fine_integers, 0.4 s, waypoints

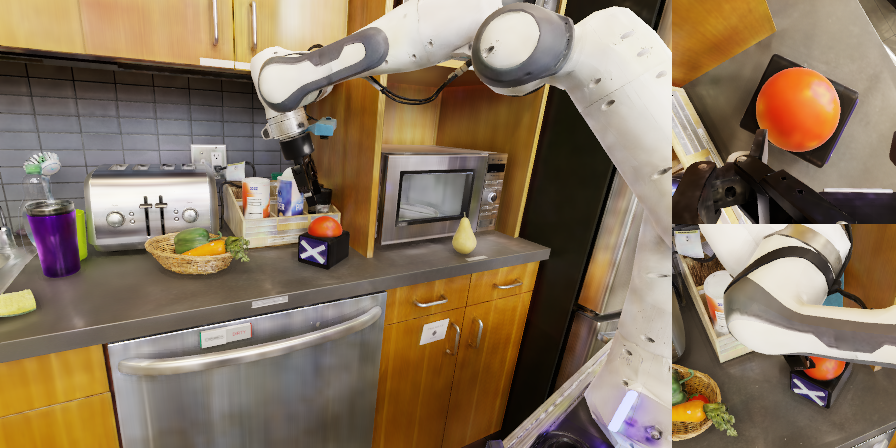R 653 158 168, -15 -31 -94, -74 67 -10, 87. Camera -50 658 367, 74 -60 -29, -62 -79 5
65342,15750,16805,11292,-26206,3351,8675

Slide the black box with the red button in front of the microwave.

68050,16928,15405,11605,-25700,3829,8655
